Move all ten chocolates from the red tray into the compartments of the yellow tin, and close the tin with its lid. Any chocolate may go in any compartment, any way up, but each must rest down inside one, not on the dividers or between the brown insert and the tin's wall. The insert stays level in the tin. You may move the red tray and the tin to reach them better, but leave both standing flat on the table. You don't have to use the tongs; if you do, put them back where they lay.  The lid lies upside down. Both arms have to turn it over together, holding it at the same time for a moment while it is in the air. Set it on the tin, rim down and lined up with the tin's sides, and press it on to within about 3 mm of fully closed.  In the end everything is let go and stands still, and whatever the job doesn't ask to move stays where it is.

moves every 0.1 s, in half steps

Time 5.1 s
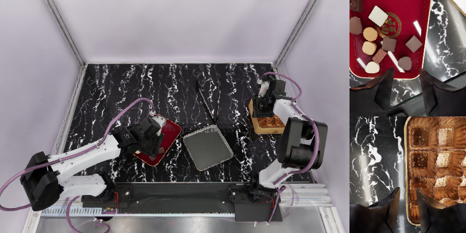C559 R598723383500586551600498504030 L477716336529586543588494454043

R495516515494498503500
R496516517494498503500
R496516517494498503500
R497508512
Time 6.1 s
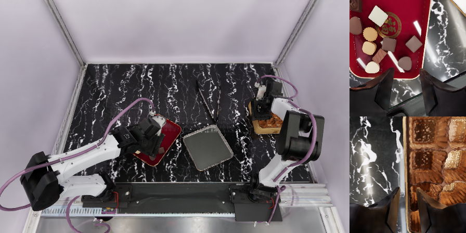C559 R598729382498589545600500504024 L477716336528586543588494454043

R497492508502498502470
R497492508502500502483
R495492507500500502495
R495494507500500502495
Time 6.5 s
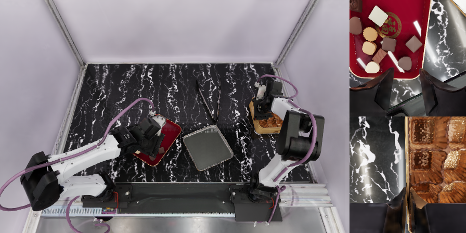C559 R598729383499589545600498505006 L477716336528586543588494454043

R494494505500500502495
R494466505504500502495
R496436504506500499495
R498404502506500497495
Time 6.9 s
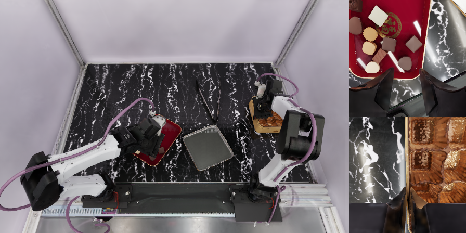C559 R597727383498590544600500505006 L477716336528586543588494454043

R500376502508502495495
R504372502509502493495
R504386496507502493495
R505436487
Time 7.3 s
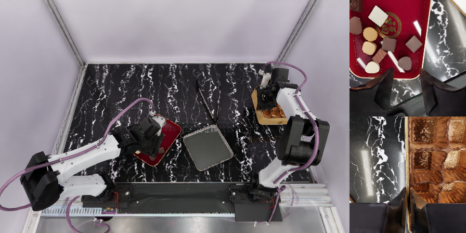C559 R597711386498588547600499505006 L477716336528586543588494454043

R504476481496502496495
R504498483494502497495
R507498489495502494495
R508494497
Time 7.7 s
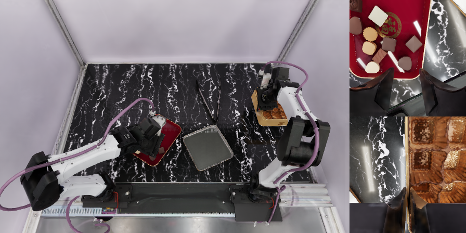C559 R596711383498590544600500505006 L477716336528586543588494454043

R508494501501500494495
R511492505503502494495
R511492505503502494495
R511492505503502494495
R511492505503502494495
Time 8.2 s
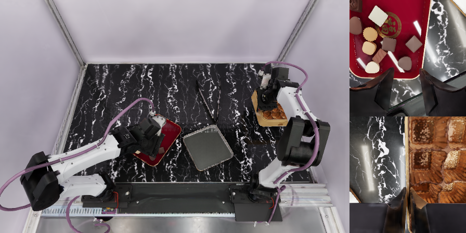C559 R596711383498590543600500505006 L477716336529586543588494454043

R509492505504500496495
R507492505
R505492506
R505494506
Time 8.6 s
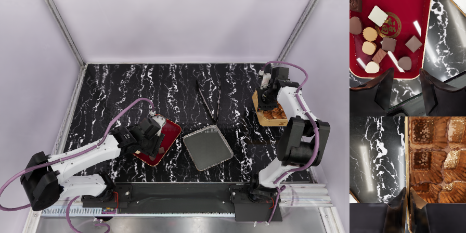C559 R597710383500590543600499504006 L477716336529586543588494454043

R502494504
R502496504
R502496504
R502496504
R502496504
R502496502
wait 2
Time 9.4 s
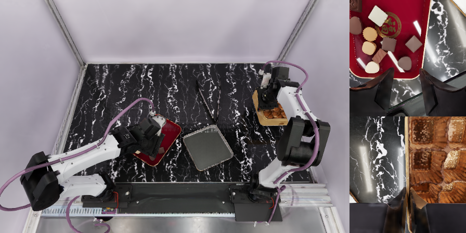C559 R597710383500590544600498505006 L477716336529586543588494454043

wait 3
R482494502502496500495 L491486513
R464488504504490500495 L480474524504498500500
R442492504502484500495 L464460544506498501500
R420494506502478500495 L454446561508498501500
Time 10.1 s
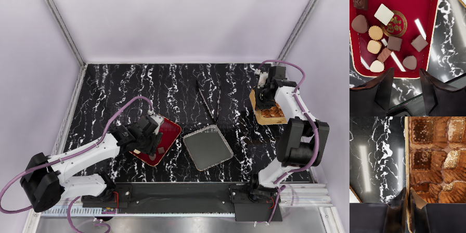C559 R592709384498589545599498510006 L473716339526587542589495455043

R422500504500478500495 L458438565512500501500
R418502504498478500495 L463430568514502499500
R418500504498478500495 L461434566512506501500
R416500507498478500495 L458436565510504503500
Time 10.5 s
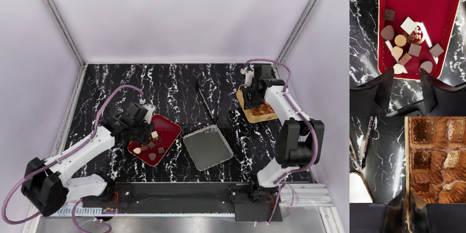C559 R579708385491589545597497524006 L466710348524585546591498458043

R412502505496476500495 L466444556508504503500
R412510503494476501495 L476452543508506501500
R418518500492478499495 L481460534506506501500
R415524499490478499495 L489464525506506499500
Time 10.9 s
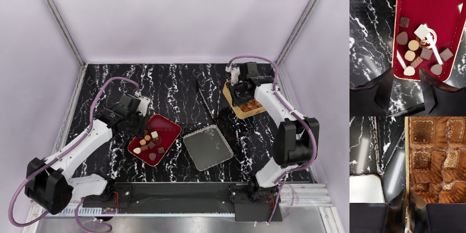C559 R565706387484587546592497538006 L461706353522585547591500458043

R411528497488476497495 L496468521506504499500
R415524499490478497495 L500472516506504497500
R413524499490476497495 L501472514506502497500
R415526495488476497495 L502472516506502497500
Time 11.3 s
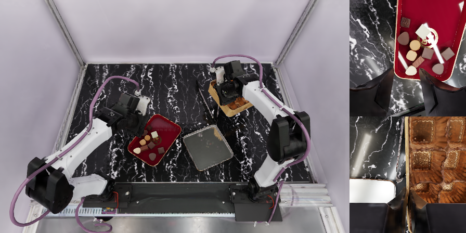C559 R551705389478587544586496550006 L461706354523586547590500456043

R421526496487476495495 L502472516508500497500
R417528494487474495495 L502474516506500497500
R415530491487472495495 L499484510
R416530488487474495495 L498492504
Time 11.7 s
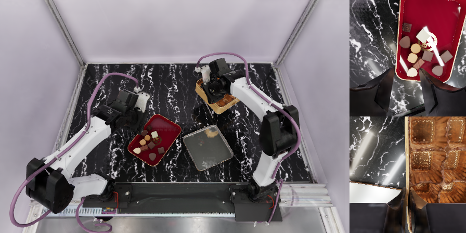C559 R537705391473587541579495561006 L461702356524584549590500456043

R414532489487472495495
R412532489487472495495 L500504498
R416534488487472495495
R414534489485470495495
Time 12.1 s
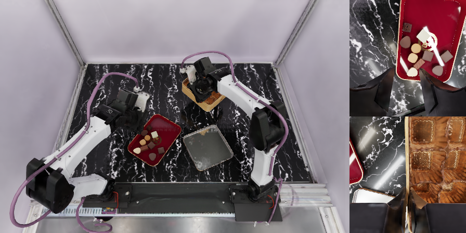C559 R523706393468587538570494571006 L461702356524584549590500456043

R414536487485470493495
R418536486485470493495
R418538482487470493495
R418540480485468493495
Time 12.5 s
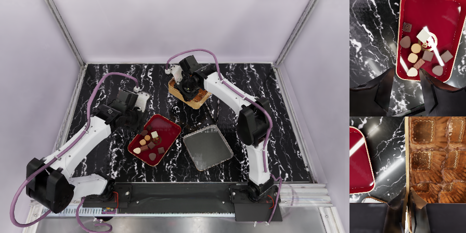C559 R509706394464587533559494580006 L461702356524584549590500456043

R420540482485470493495
R418548482485470493495
R420556480485470491495
R437558476485474491495
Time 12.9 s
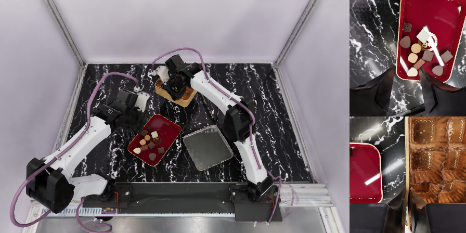C559 R495708396459587529548493588006 L461702356524584549590500456043

R457576474485480491495
R479590472485484491495
R492592477487490493495
R496596482489494495495
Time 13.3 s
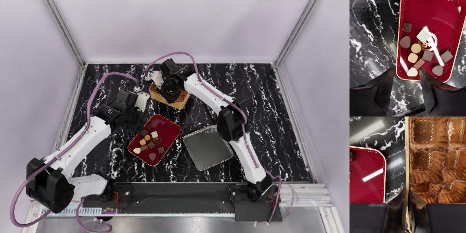C559 R491714395459588525542494591006 L461702356524584549590500456043

R496604482489496495495
R494604484489496495495
R493582487492496497495
R493564487492496497495
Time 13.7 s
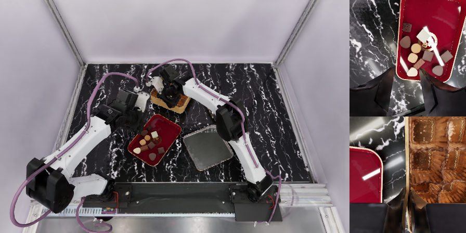C559 R491723395460589524542495591006 L461702356524584549590500456043

R494554483492496497495
R496548482490496497495
R498548480490496497495
R500548478489496495495
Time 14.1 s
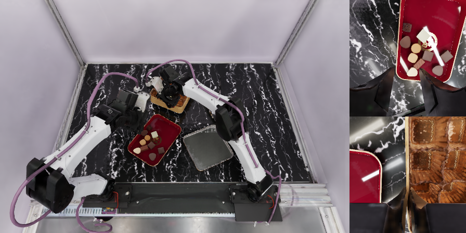C559 R491724395459588524541495591006 L461702356524584549590500456043

R502546478489498495517
R500534482491498495517
R499516488494498499514
R503508492
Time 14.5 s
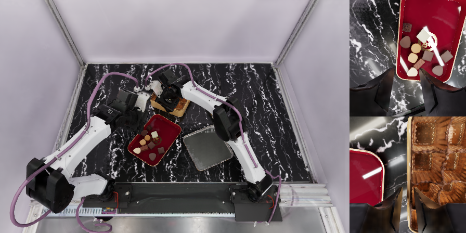C559 R490728394460589521540496592022 L461702356524584549590500456043

R507508493494500499500
R507508493
R508508495
R508478495498502498500
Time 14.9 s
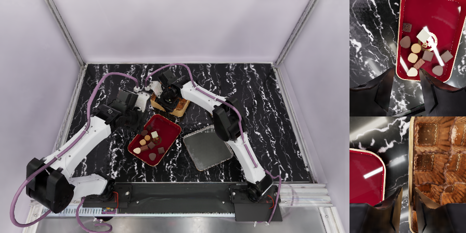C559 R490728393460589520539497592022 L461702356524584549590500456043

R508450497
R506418497
R502390504
R504408502
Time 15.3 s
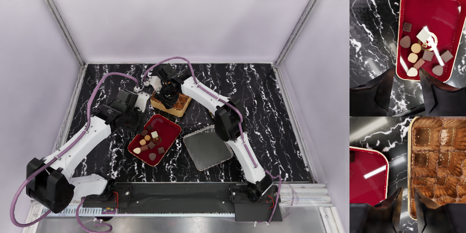C559 R489718394458588521539496592022 L461703356524584549590500456043

R525422487500506500500
R544436473500510500500
R555424468503512506500
R544402475509512511500
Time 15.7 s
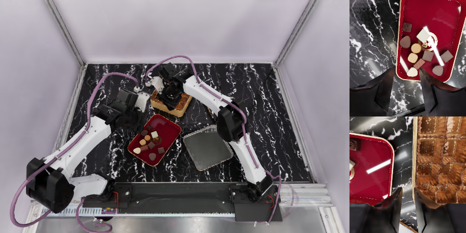C559 R494716389462591517540499592022 L461703356524584549590500456043

R545376489522516522500
R552378495531522529500
R569398485529526529500
R550410499529522527500
